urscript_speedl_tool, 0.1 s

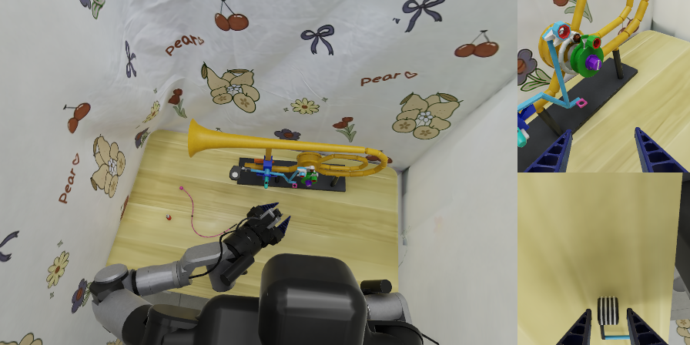R 253 1272 105, -22 97 10, -34 2 -94, 30. L 88 1077 358, 66 36 67, 66 17 -74, 53. Camera 1292, 1 91 41, 100 -1 0

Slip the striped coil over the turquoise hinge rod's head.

speedl(in_tool([0.004, -0.001, 0.004, 0.00, 0.00, 0.00]), a=5) # right
rq_move(183) # right
speedl(in_tool([0.000, 0.000, 0.000, 0.00, 0.00, 0.00]), a=5) # left
rq_move(122) # left
